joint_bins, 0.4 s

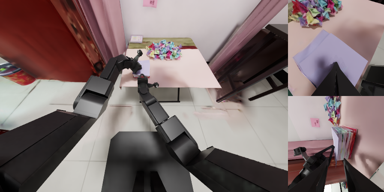R joints -13 -10 29 -76 -93 -9 -27, 633 38 84, 99 8 -14, -14 1 -99, 40. L joints 43 -7 -21 53 21 -42 -47, 720 50 90, 44 -57 -69, -80 -60 -1, 0. Torso joints 200. Base. Camera 216 23 526, 50 0 -86, 0 -100 0

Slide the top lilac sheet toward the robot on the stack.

121 128 128 138 128 132 129 100 130 129 128 133 130 127 122 0 128 128 128 128
